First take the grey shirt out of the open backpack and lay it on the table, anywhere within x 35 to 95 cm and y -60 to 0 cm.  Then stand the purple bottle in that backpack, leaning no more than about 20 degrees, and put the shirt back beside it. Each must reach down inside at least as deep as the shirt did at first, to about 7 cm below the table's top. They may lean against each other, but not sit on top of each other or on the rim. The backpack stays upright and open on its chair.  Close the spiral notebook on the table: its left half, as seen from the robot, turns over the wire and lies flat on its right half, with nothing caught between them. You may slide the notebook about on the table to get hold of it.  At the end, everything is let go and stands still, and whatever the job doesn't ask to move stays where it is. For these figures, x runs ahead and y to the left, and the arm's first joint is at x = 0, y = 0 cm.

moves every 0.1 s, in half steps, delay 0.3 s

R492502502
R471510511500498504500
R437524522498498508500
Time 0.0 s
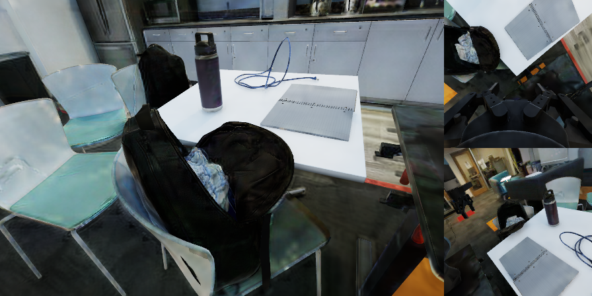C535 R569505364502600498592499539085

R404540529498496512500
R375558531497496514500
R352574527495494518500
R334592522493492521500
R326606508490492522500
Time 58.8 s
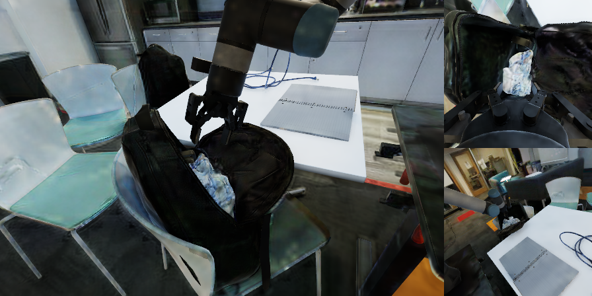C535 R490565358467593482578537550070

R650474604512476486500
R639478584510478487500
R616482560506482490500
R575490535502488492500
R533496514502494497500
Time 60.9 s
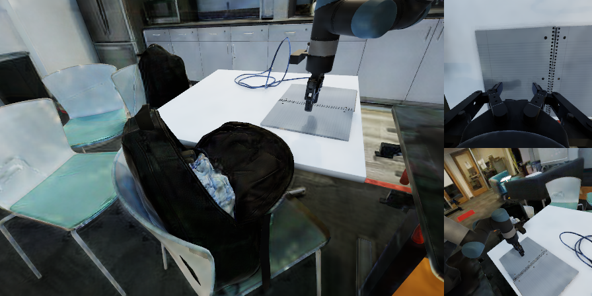C535 R573582422498600500550501587070

R503506499
R501504498
hold
hold
hold
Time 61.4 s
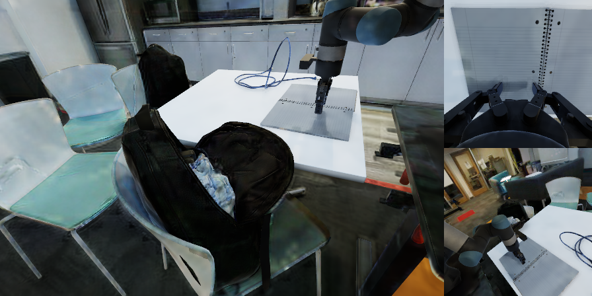C535 R577585423500600500548500588070

hold
R500510500
R500518500
R500522500
R500518500
R500516500
R501514498
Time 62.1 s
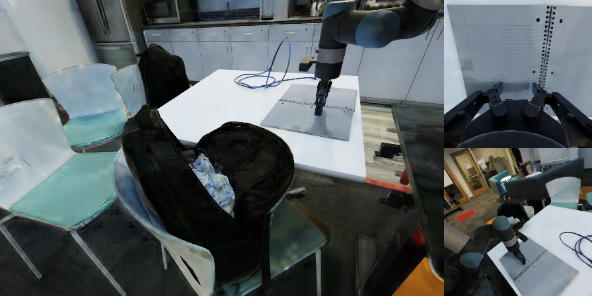C535 R577587423500600500548500588070

R501512498
R501512498
R514510496
R526506494498498499500
R526504494
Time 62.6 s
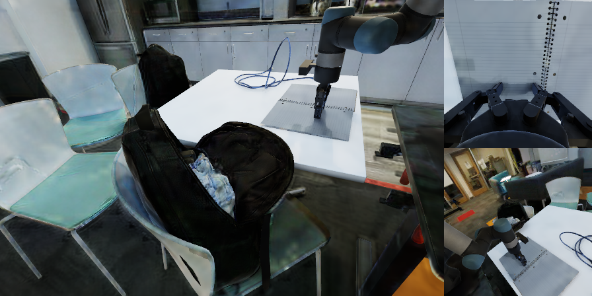C535 R577590424500600500548500588070

R525500496500496500500
R527500497
R527500497
R527500497500496500500
R528498495
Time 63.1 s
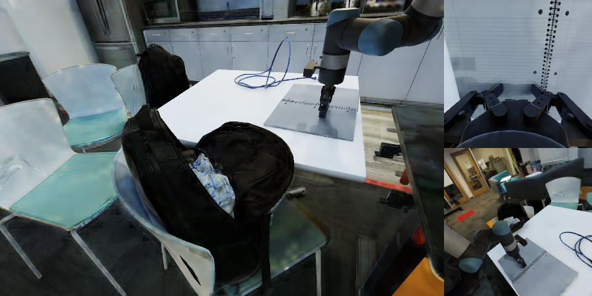C535 R583590423500600500546500589070

R525498496
R524498498500498500500
R529498498
R526498498500496500500
R526498498
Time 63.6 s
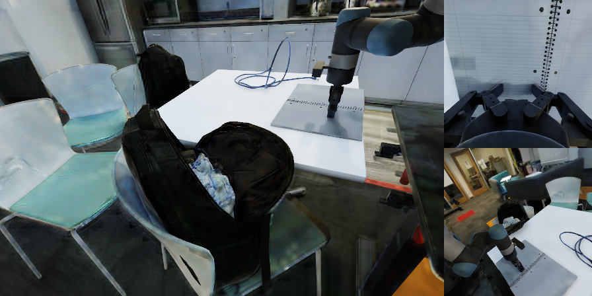C535 R588591422500600500545500590070

R529498498500496500500
R527498497
R526498498500496500500
R526498498
R522498498
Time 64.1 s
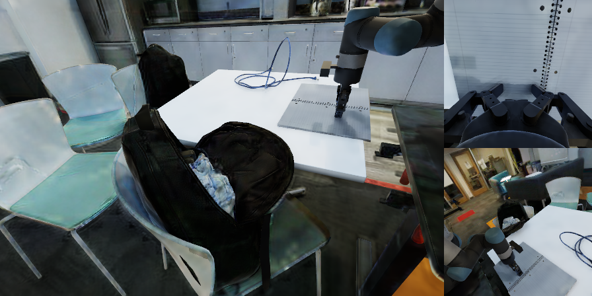C535 R594591421500600500542500591070

R515498497
R513498498500498500500
R510486499
R504476500
R502466501502500501486
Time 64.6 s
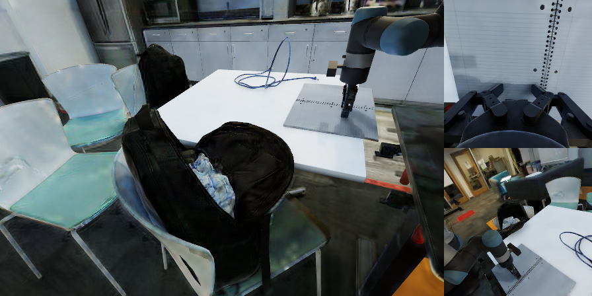C535 R598591421500600500541501591070

R501464503502500501486
R501462503503500499486
R499464502
R499464502
R498466503
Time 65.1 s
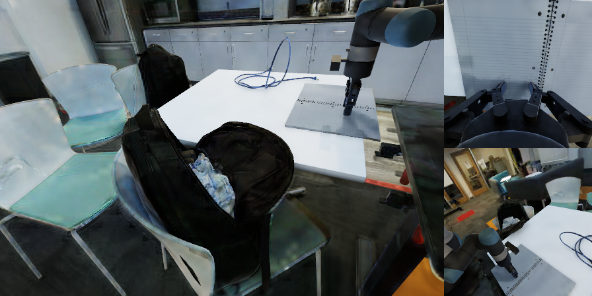C535 R599585421500600500540501592056

R500478504
R499488506
R498496503
R498496503
R498496503
